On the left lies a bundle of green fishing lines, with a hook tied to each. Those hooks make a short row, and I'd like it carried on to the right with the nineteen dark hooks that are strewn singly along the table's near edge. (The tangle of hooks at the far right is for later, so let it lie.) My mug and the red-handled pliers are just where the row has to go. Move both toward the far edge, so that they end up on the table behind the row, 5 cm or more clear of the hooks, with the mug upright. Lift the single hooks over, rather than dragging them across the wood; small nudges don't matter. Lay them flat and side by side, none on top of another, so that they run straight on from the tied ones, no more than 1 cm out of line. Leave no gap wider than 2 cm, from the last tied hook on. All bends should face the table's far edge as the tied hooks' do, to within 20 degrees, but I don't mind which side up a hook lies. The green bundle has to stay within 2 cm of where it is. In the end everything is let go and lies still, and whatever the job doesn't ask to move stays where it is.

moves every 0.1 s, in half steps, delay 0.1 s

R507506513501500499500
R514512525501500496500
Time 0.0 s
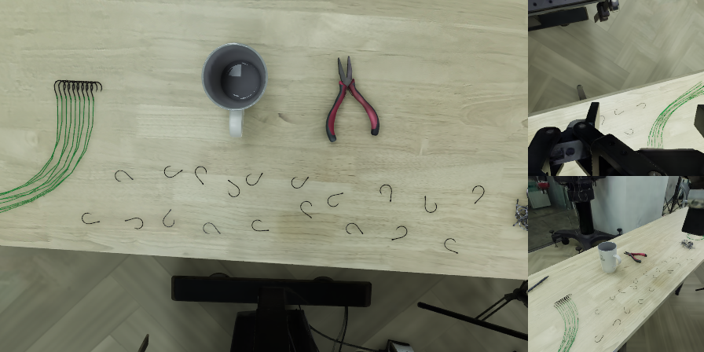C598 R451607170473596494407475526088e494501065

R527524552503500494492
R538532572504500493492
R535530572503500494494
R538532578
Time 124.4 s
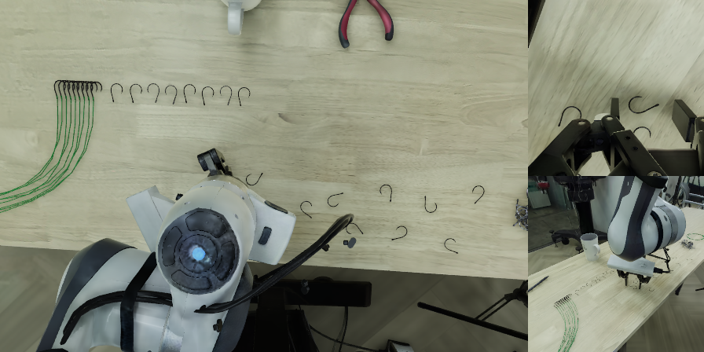C598 R482687220500600497460502592054e474530154

R501506496504490499500
R503506494504492499500
R504506496504492499500
R504506496503492500500
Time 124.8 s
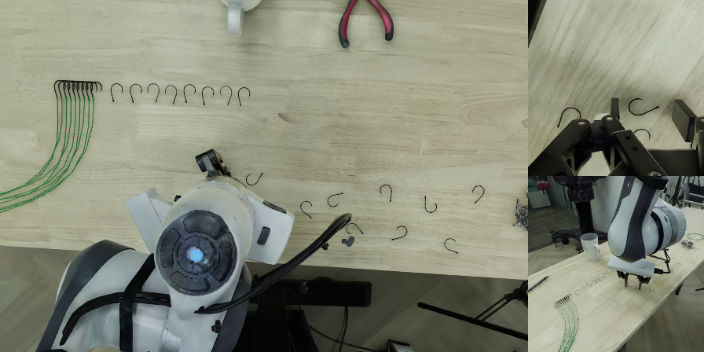C598 R482688220500600497459502591054e474530154

R503504497503492500500
R504504499504492499500
R504504499504492499500
R503504497501494499500
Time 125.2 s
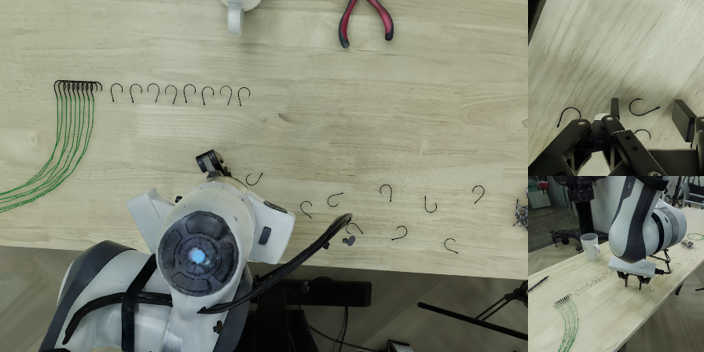C598 R482688220500600498458501591054e474530155

R501502496
hold
hold
hold
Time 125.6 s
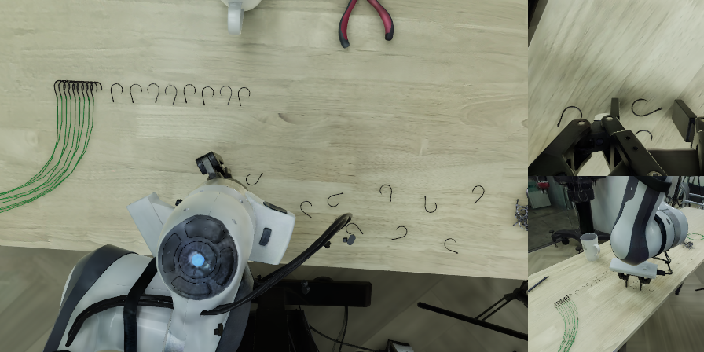C598 R482689219500600498456501590054e475530155

R500498500500500500460
R500498500500500500460
R500498500500500500460
R500498500500500500460
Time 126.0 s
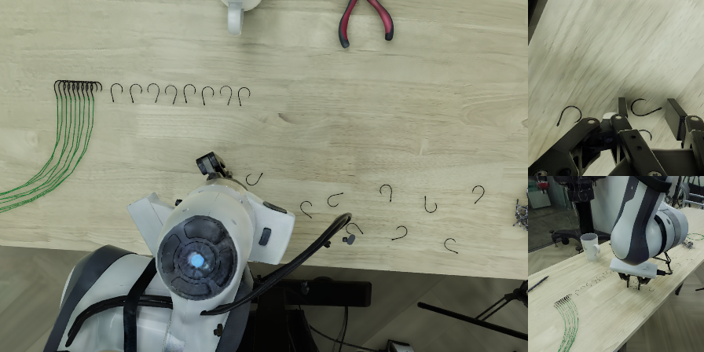C598 R482688220500600499456501590032e475530155

R500500497500500500468
R500502497500500500472
R500502497500500500472
R500502497500500500472
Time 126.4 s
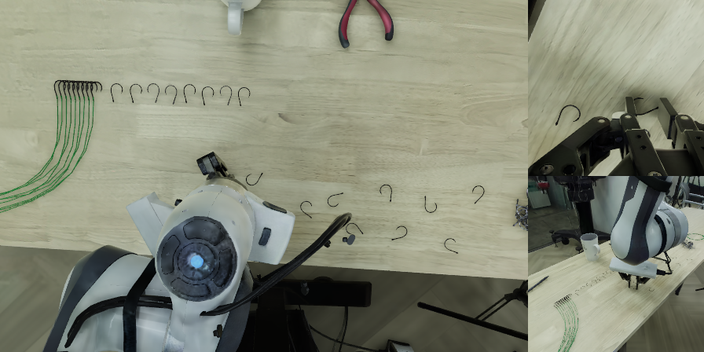C598 R482688220500600499456501590028e475530155

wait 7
R500498497
R500494497
R500488497499484501490
R500480497499468501490
R501474504499456501490
R503466511500450500490
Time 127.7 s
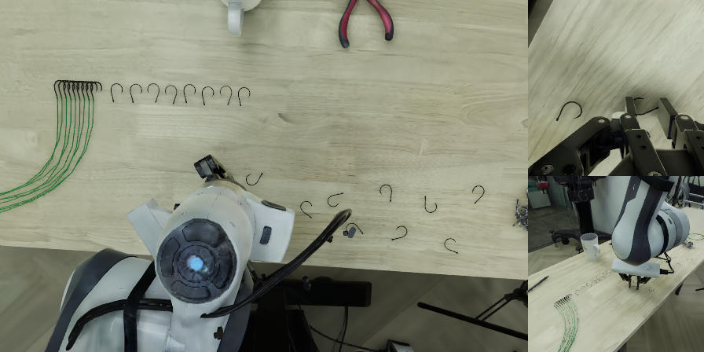C598 R482688219500600499445501584028e476530154

R504460524500448500490
R506458531501448501490
R507460538499446501490
R509464545497446503490
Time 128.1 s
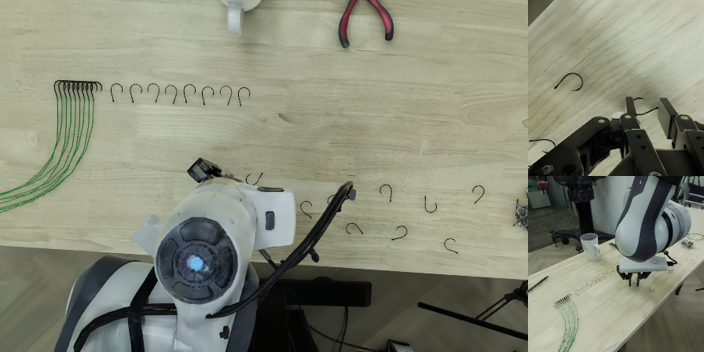C598 R483685221501600500424501565028e479528154

R513470555497446503490
R513474564497446503490
R514478568497446500490
R514482571497446500490
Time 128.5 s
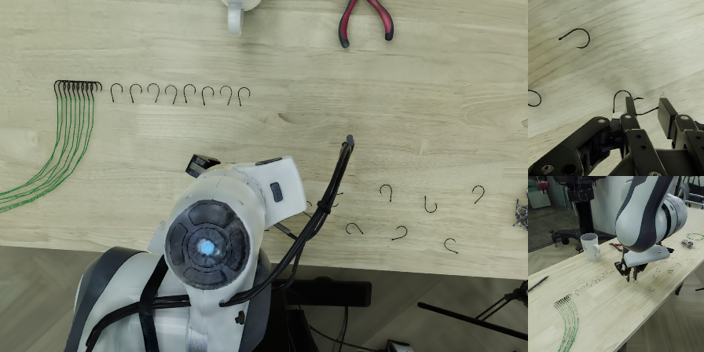C598 R486682227501600500409501541028e483528155

R514490571497446500490
R516496572497446500490
R517500571497446500490
R517502571496446499490
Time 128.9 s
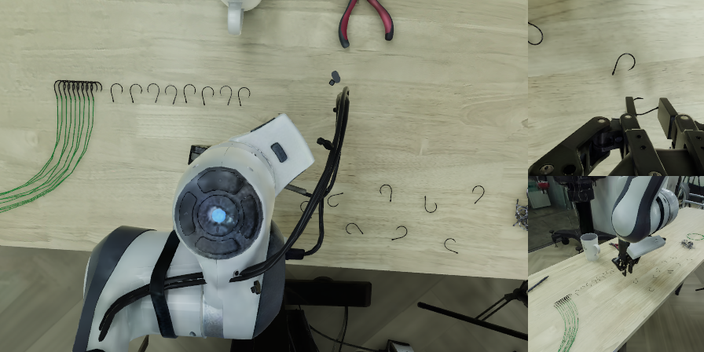C598 R488681234500600501401500514028e487530157

R516502569496446499490
R514502568496446499490
R514504565497446500490
R517504562497446500490
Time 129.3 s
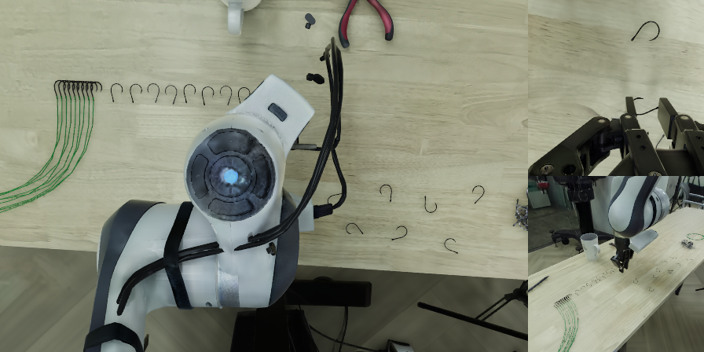C598 R490681241500600501401500485028e491533159

R517504559497446497490
R517504557497446497490
R514504554497446497490
R513504549497446497490
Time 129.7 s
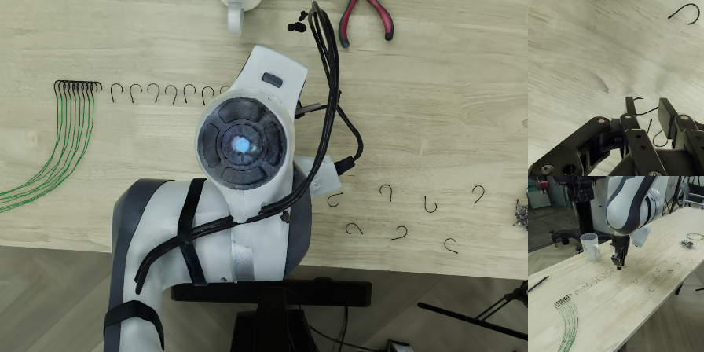C598 R491682247500600501409501458028e495537161

R513506547497446497490
R513508544497446497490
R513510538496446499490
R511512534496446499490
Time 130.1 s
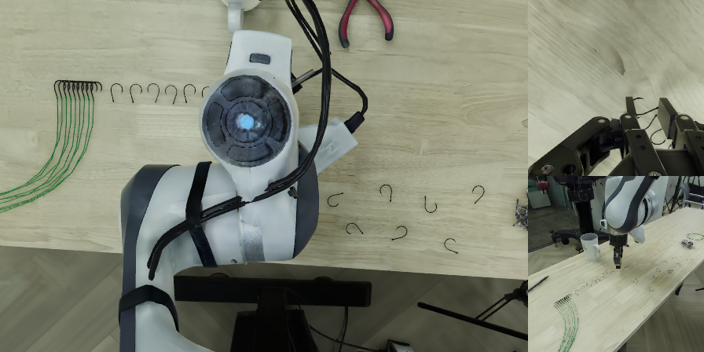C598 R492683250500600501425501434028e498540163

R510514527499448499490
R509514523499448499490
R509512520499446499490
R509508520499446499490
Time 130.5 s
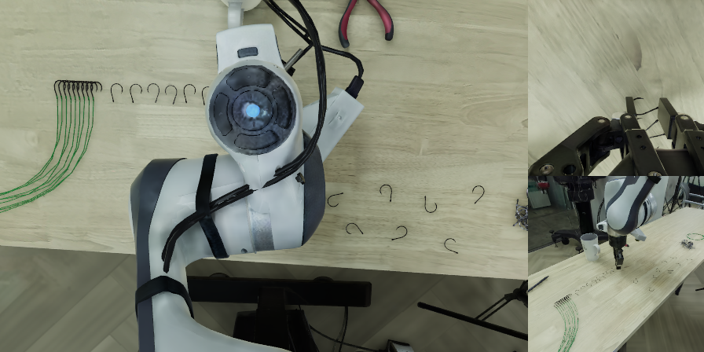C598 R493686251500600501447501415028e501542164

R510506521499446496490
R509506520499446496490
R509506520499462496490
R509506517497478497490
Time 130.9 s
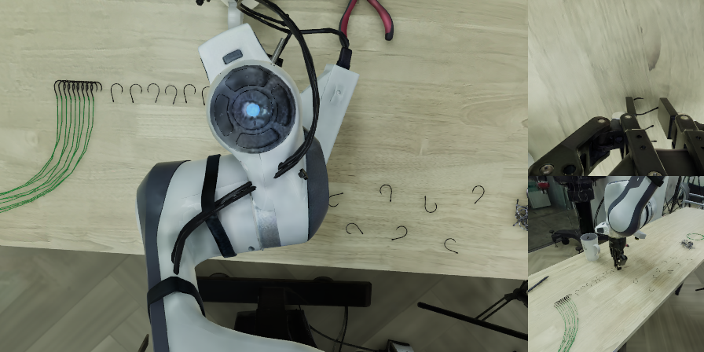C598 R493687251500600502471501404028e504544164

R511504517497492497490
R511502517
R511500517
R511500517
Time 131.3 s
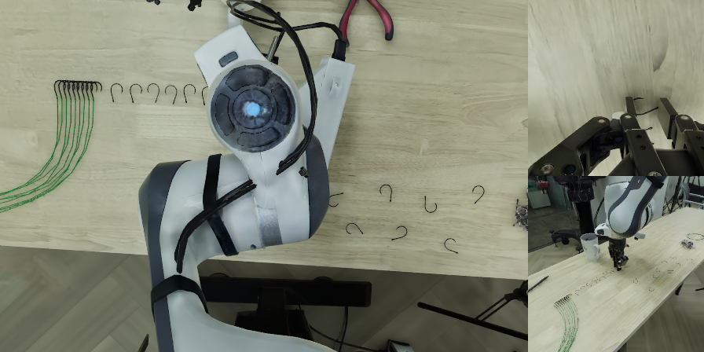C598 R493688252499600502475501403028e504545165

R511500517
R509500514
R506502511
R503502506
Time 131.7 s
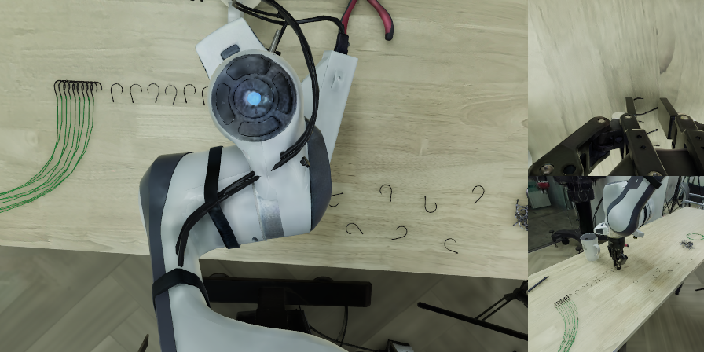C598 R494687253500600501475501403028e504546165

hold
hold
hold
hold
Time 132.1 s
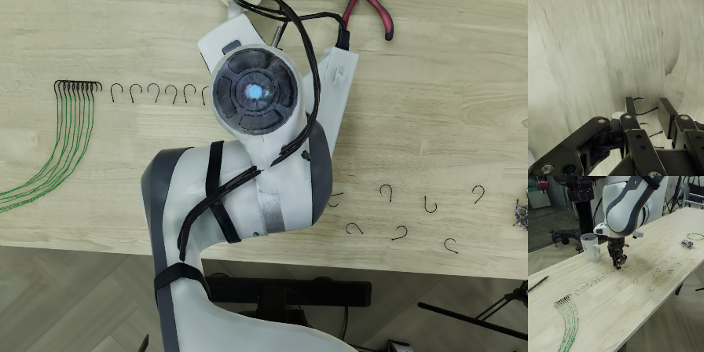C598 R494688254500600500475500403028e504546166

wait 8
R500498497500500500526
R500498497500500500526
R500486497500500500526
R501474496500500500519
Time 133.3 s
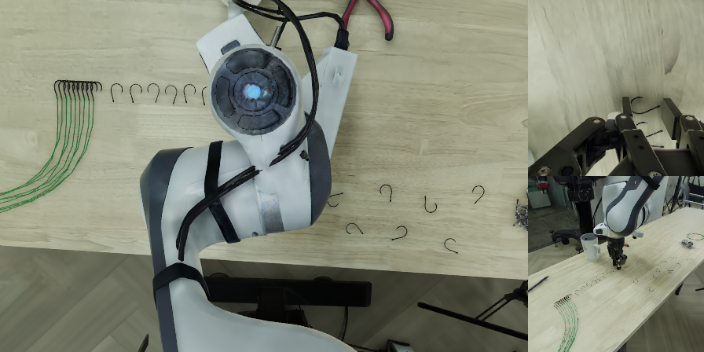C598 R494688254500600500475500403043e504546165

R499464473500514500510
R497458449500528500500
R493464417499538501500
R491470398500540500500
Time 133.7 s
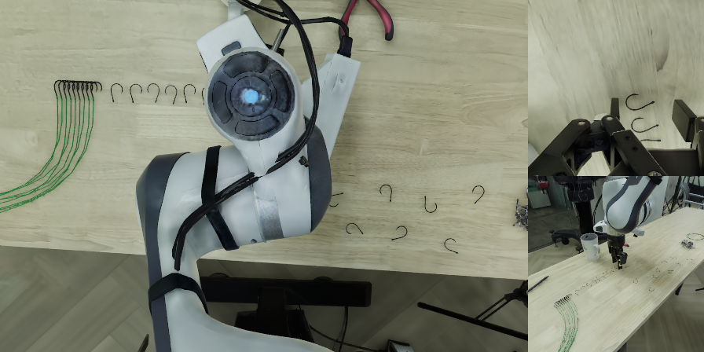C598 R493684250501600499465500406054e504542163

R493478408501534501500
R494484404504536501500
R496488405504540501500
R498490422504532501500
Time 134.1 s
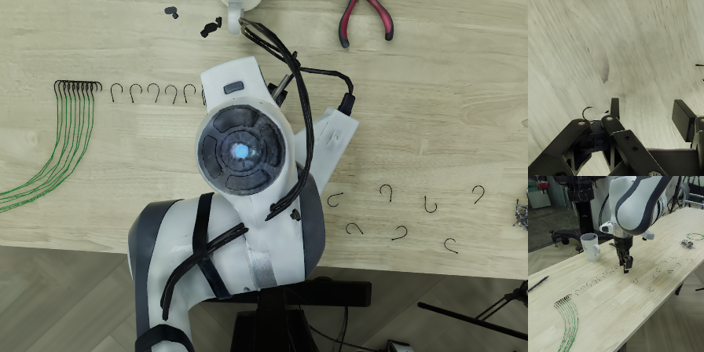C598 R492683238501600498449499414054e502534159

R498492428504534501500
R497494438506534500500
R497494446506532500500
R497500455506532500500
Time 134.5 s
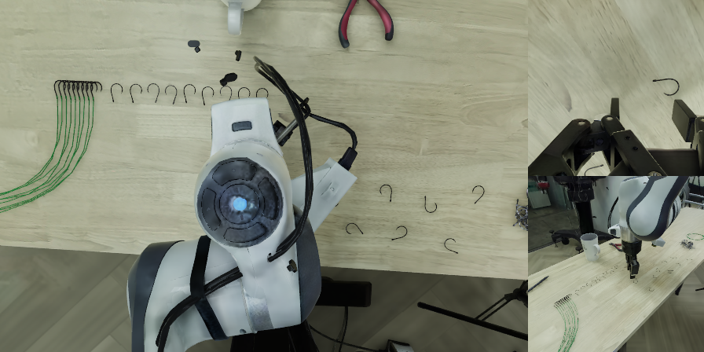C598 R491684228502600498436499423054e500530157

R497504466507532501500
R500508475507530501500
R501506482504524501500
R501506490504526501500
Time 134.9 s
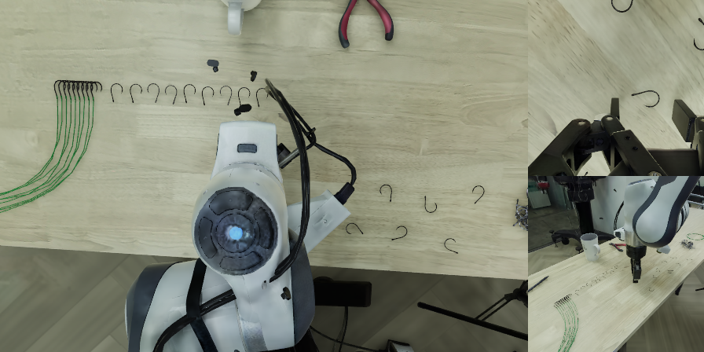C598 R491685223502600498426499433054e498529156

R503508497506530500500
R501510501507530501500
R501512501507522501500
R500514503506514500500
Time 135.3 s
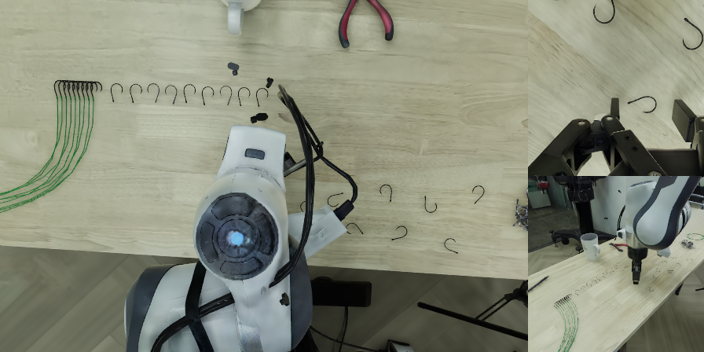C598 R491686222501600498418500443054e497529156

R503514503504508501500
R501514504504504501500
R501514507504504501500
R501512507506502503500
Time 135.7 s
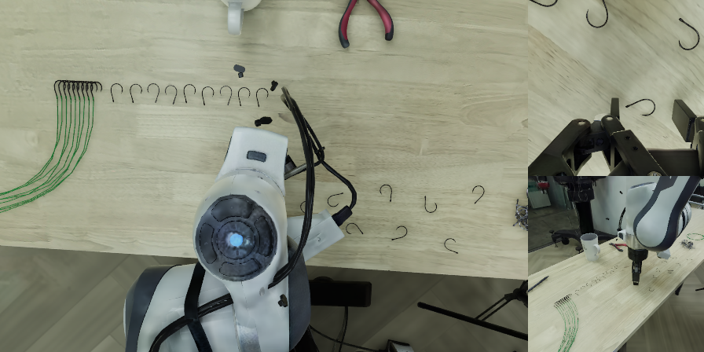C598 R491687222502600497416500445054e496529157

R503512508507502501500
R503510508507502501500
R503510508504502501500
R501510507
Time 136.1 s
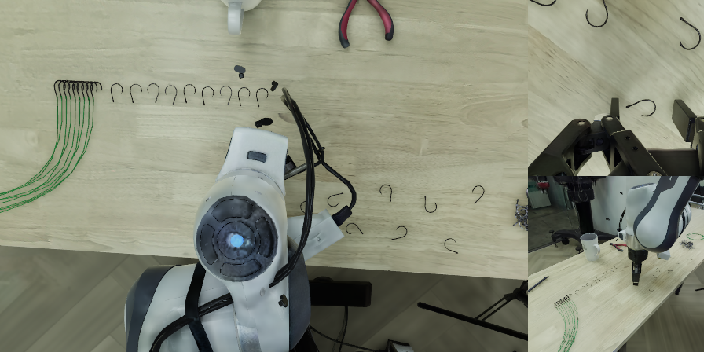C598 R491687222501600498416500446054e496530157

R503508506
R501506504
R500504503
hold
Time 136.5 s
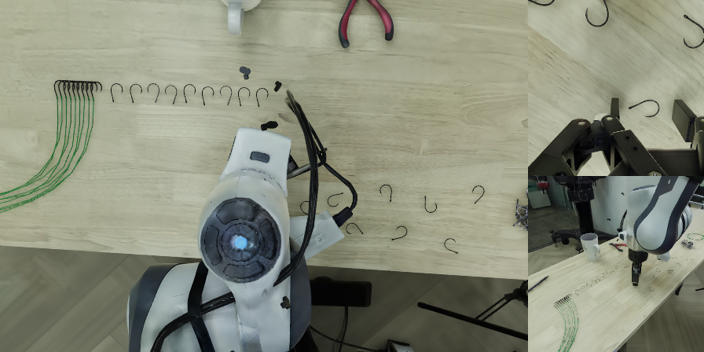C598 R491688223501600499415500447054e496530157

hold
hold
hold
hold
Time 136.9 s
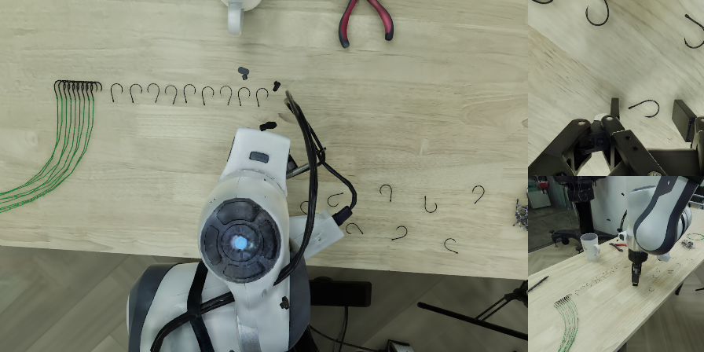C598 R491689223501600499416500446054e496531157

R500498503500500500460
R500498503500500500460
R500498503500500500460
R500498503500500500460
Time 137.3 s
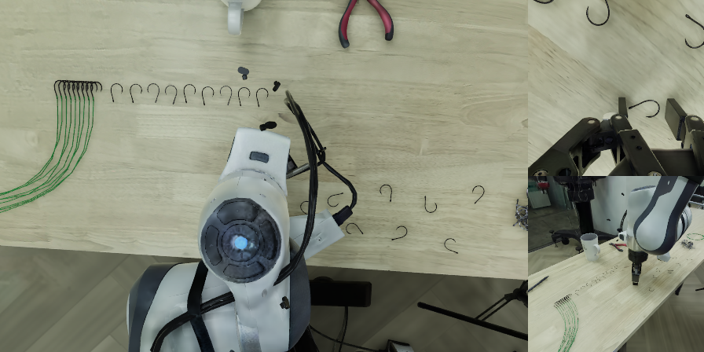C598 R491688223501600500416501446032e496531157

R499500499500500500468
R497500497500500500472
R500500497500500500472
R500500497500500500472
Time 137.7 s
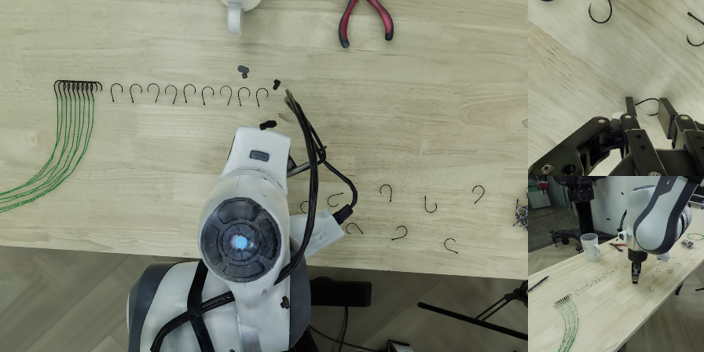C598 R491688223501600500416501446028e496531157

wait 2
R500498497
R500494497
R500488497500518500490
R500482497500534500490
R501476501500546500490
R501468504500552500490
R504464510499554499490
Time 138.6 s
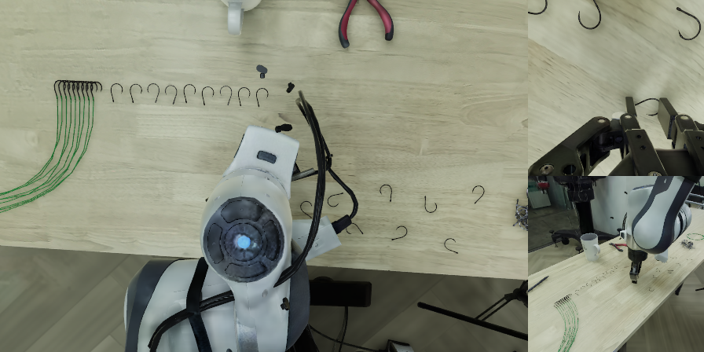C598 R491687224500600500408500462028e494530157

R506464514499556499490
R509466520496556499490
R509470525496558499490
R510474535496558499490
